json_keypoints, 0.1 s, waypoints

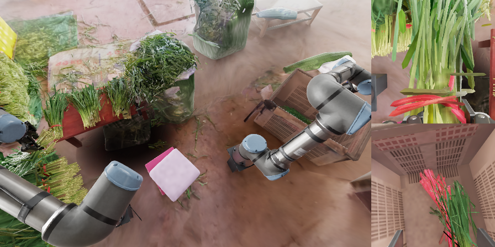R 106 -1057 434, 35 16 -92, 25 -96 -7, 88. L 336 546 626, 2 3 -100, 100 3 2, 46. Camera -183 61 1347, 44 -19 -88, -39 -92 0
{"right": {"points": [63.6, -1076.4, 544.6, 92.5, -1005.0, 438.1, 119.7, -1108.8, 430.2]}, "left": {"points": [334.2, 541.9, 746.2, 369.3, 546.8, 626.8, 302.9, 544.8, 625.7]}}

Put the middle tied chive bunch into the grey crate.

{"right": {"points": [121.8, -965.9, 574.3, 162.2, -892.7, 472.7, 176.2, -998.6, 459.1]}, "left": {"points": [336.5, 448.4, 776.2, 352.7, 436.2, 657.3, 327.7, 433.0, 656.9]}}
